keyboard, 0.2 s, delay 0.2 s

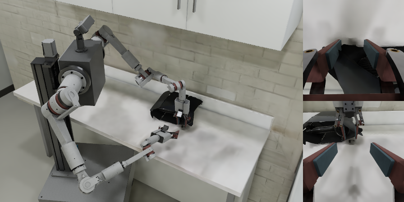R 126 1179 1418, 51 36 78, 84 1 -55, 63. L 195 1236 1552, 6 99 10, -89 0 45, 44. Camera 1290, 0 56 83, 100 0 0

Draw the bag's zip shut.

L> d1 f3 w2
